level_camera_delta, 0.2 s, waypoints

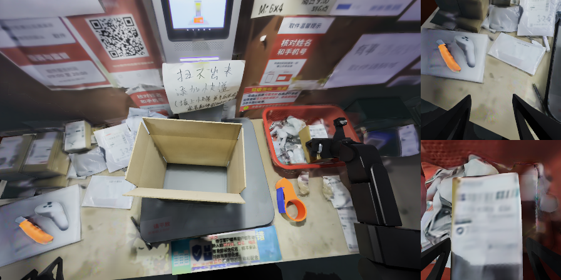R 450 585 278, -2 82 57, 100 0 4, 93. L -381 512 -100, -32 70 63, 89 0 46, 52. Camera 714, 3 90 44, 100 -3 0

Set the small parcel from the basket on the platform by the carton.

R497505498499500500499 L500500500500500500501
